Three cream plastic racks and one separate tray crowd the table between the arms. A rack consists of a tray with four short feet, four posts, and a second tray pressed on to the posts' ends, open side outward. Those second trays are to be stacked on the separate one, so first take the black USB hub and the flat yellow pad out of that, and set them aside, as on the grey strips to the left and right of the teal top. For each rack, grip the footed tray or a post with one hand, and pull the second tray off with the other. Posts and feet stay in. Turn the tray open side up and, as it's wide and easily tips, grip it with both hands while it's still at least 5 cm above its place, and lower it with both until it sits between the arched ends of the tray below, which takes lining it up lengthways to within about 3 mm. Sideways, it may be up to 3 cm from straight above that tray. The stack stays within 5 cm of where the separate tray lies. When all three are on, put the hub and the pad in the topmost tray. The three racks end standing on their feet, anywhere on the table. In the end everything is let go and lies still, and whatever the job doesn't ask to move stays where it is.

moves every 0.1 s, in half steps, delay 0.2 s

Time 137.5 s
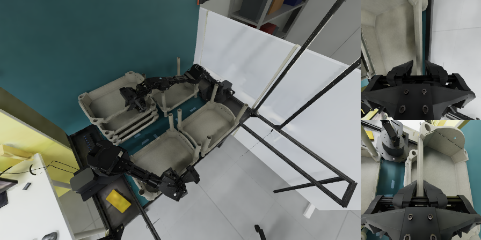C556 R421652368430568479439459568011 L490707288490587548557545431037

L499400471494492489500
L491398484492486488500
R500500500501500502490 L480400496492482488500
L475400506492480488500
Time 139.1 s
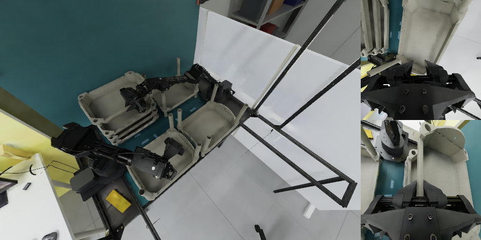C556 R421652368429567479440457567011 L471665295484593534582532452037

L461456536496484495500
R500506500 L459458535496484495505
L454458538496484495505
L450454542497482497500
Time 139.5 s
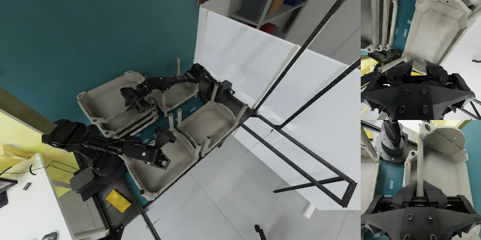C556 R421651367428566479440456567011 L465658301483594530587529459038

R499504498502498499490 L449454544497482497500
L447458545497482497500
R499504498 L445458545498482494500
L443458546496482495500
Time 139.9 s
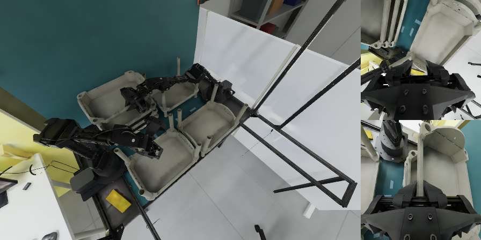C556 R421652368428567479440456567011 L456651308482595526591526468041

L443458544497484497500
R499500498501498502490 L443460544497482497500
L443462544497482497505
L443462544497482497505
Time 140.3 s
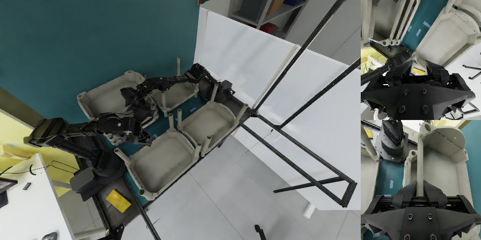C556 R421652368429567479440456566011 L447643316483596522595522478041

L440462543497482497500
R502504499 L442462542499482496500
L442462542499482496500
L444460541498482494500
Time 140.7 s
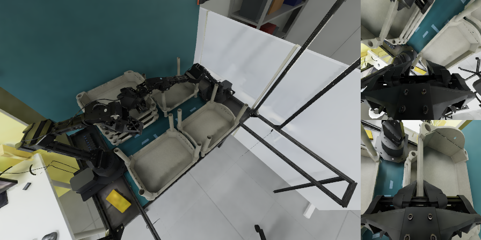C556 R421652367428566479440456566011 L436637323482597518597520489045

L444462541498480494500
R500494500 L442462540498480494500
R501494502 L442462540501480496505
R500494500 L442462540501480496505
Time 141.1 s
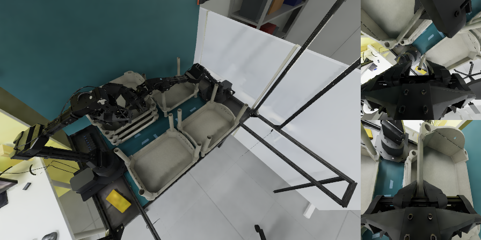C556 R421653367428567479439456566011 L424631331483598514599517502045

R500496500 L442464540501480496500
R500496500 L440466543501478496500
R500496500 L440470543500478494500
R500496500 L438470541500476494500
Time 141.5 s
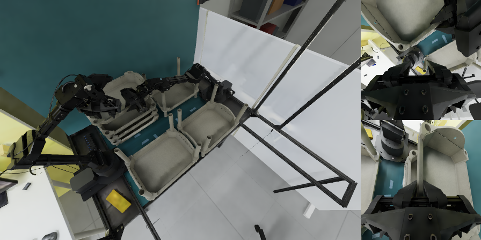C556 R421653367428567479439456566011 L414626336484598512598514513050

L438472541500476494500
L436474542501476496500
L437476544501478496500
L437478544501478496500
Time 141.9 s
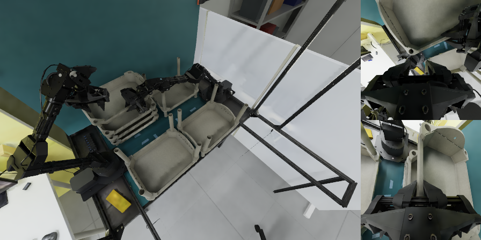C556 R421653367428567479439456566011 L402621343486599509595510528050

L436482542500476494500
L433484541500476494500
L431488541499476492500
L430492542498476492500
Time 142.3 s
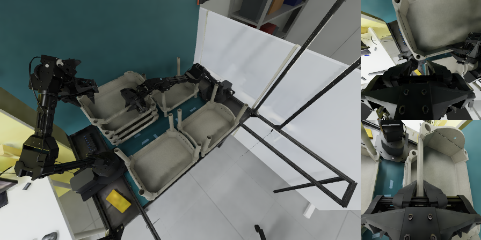C556 R421652367428567479439456566011 L391618348489599507590507542050

L429502540497474490500
L430510538496474489500
L437528533496474489500
L445542531496476489500
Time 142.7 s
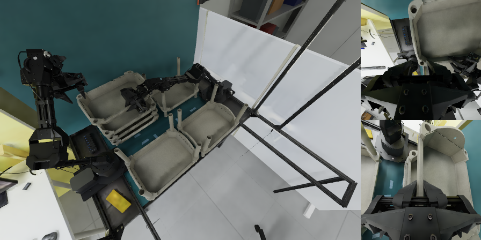C556 R421652367428566479439456566011 L378618354493600503582504557050

L468556523495486491500
L486562515496496495500
L499548509
L499536504
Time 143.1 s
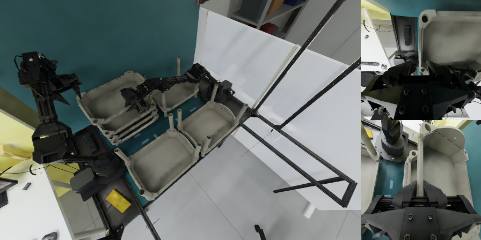C556 R421652367428566479439456566011 L370627358499600500574501568050

L501532504
L499530504
L499522504
L501518504
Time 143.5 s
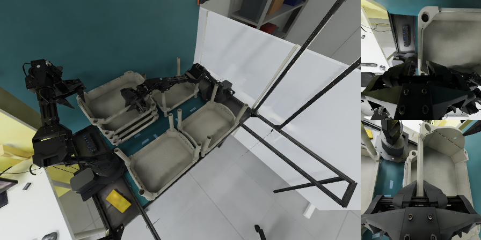C556 R421652367428566479439456566011 L370632358499600500574501567050

L501516504
L501516504
L499516504
L499516504
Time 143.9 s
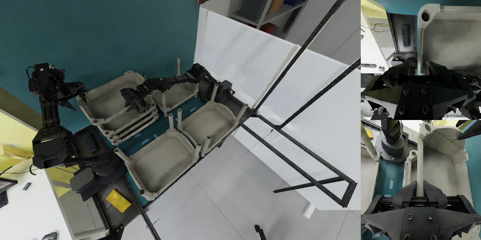C556 R421652367428566479439456566011 L370636358499600500574501567050

L501512504
L499506504500502500483
L501502504500502500483
L501500504502502499489
